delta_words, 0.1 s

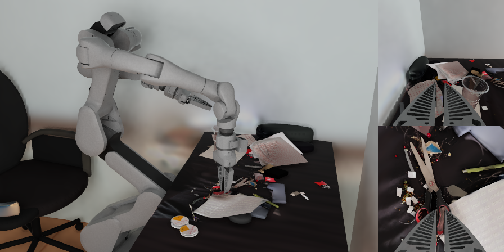R 145 828 1538, 0 100 0, 50 0 -86, 16. L 100 652 2065, 90 40 -20, -21 0 -98, 17. Camera 860, 0 34 94, 100 0 0

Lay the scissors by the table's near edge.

R left 1 down 9 away 2 tipaway 0 close 1 L right 0 open 2
